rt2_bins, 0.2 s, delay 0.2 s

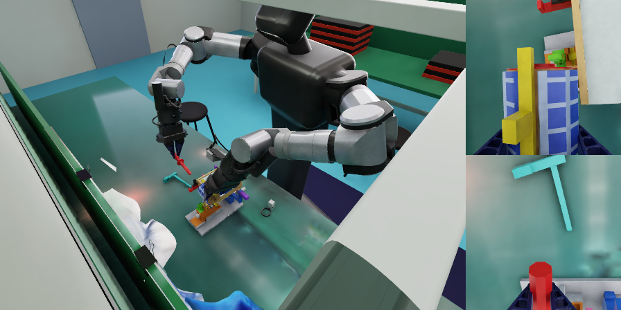R 444 -183 182, 11 13 -98, -99 -10 -13, 16. L 423 111 213, 34 -37 -87, -94 -10 -32, 54. Camera 644 618 871, -39 -65 -65, -86 51 0

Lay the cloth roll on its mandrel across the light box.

0 131 136 131 127 134 133 255 131 116 126 129 127 133 224
